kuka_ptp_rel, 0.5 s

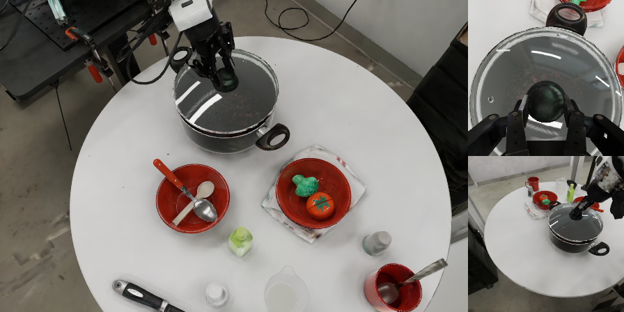R joints 2 29 -5 -147 -21 200 8, 513 25 173, 39 7 -92, 19 -98 0, 46. Camera 878 -336 774, -32 34 -89, 74 68 -1

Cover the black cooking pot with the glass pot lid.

PTP_REL {A1 0.51, A2 1.92, A3 -0.42, A4 0.71, A5 0.39, A6 1.21, A7 -0.14}
GRIP(5.2)
